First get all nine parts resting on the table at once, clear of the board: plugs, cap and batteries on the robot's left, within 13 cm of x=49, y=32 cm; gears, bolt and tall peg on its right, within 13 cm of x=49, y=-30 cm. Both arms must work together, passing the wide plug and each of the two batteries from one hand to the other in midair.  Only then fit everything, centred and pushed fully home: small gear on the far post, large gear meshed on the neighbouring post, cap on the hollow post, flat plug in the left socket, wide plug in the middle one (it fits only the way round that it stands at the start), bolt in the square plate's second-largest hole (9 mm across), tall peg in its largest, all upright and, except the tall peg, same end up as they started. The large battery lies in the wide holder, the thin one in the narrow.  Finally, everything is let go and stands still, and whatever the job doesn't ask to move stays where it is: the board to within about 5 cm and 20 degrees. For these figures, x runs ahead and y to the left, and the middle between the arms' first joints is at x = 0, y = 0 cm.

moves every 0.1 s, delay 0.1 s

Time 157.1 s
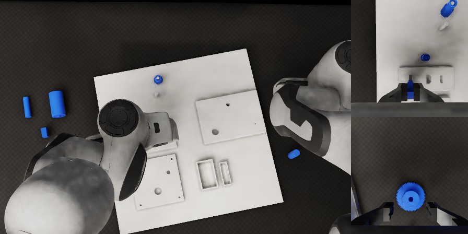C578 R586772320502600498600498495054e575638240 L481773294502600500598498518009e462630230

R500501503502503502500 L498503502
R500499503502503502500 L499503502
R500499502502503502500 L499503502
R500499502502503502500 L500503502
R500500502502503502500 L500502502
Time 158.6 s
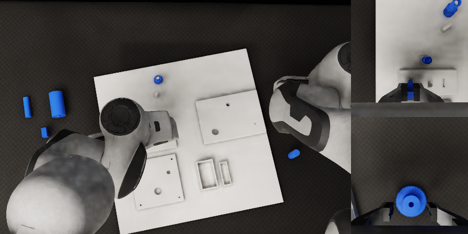C578 R586774321500600500600500493054e575640241 L481774295501600500598500519009e462631231

R501503499
R501506498 L500500500
R501508497
R501509497 L501500500
R501507498 L501501500
R501504499 L501501501499500500500
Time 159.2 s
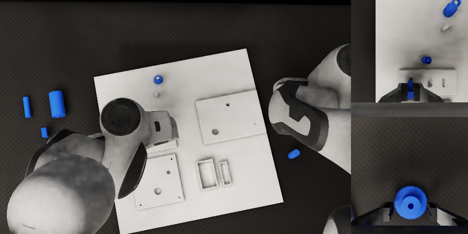C578 R586776320500600500600500493054e575641242 L481774295500600500598500519009e463631231

L501501501
R500500500 L501502501
R500500501 L501502501
L501503501
R500501501 L501503501
L501503501
R500502502 L501503501
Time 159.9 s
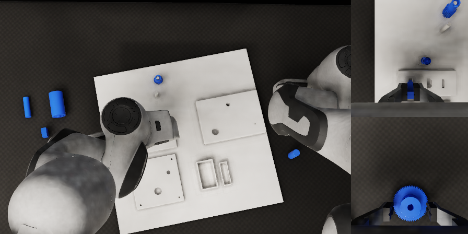C578 R586777320500600500600500493054e575641243 L481774296500600500598500519009e463632231

R500502502 L501503500
R500502502 L501503500
R500502502 L500503500
R500502501 L500502500
hold
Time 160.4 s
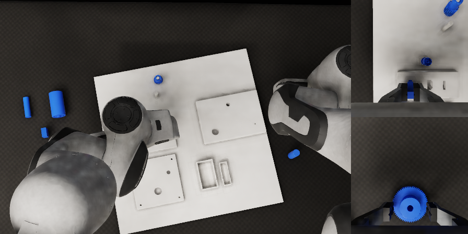C578 R586777321500600500600500493054e575642243 L482775296500600499598500519009e463632232

hold
hold
hold
hold
hold
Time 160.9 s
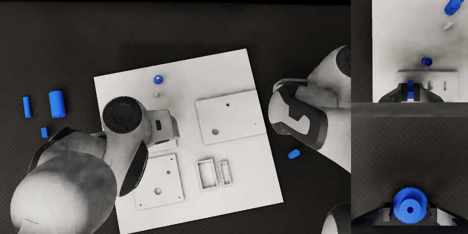C578 R586777321500600500600500493054e575642243 L482775296500600499598500519009e463633233

L500502500
L500503500
L500505500
L500506500
L500506500
L500507500
L500507499
L500507499
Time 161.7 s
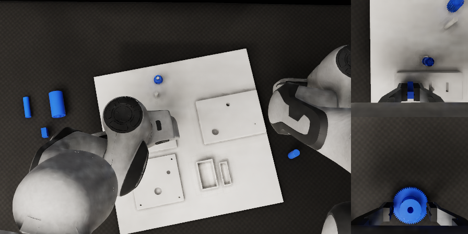C578 R586777321500600500600500493054e575642243 L482777296500600498598500519009e463633233

L500506499
L500506499
L500506499
L500506499
L500506499
L500506499
L500506499
L500506499
R500500500500500500481 L499503498501500500510
R500500500500500500481 L498500497501500500510
R500499500500500500488 L498499497501500500508
L498499497
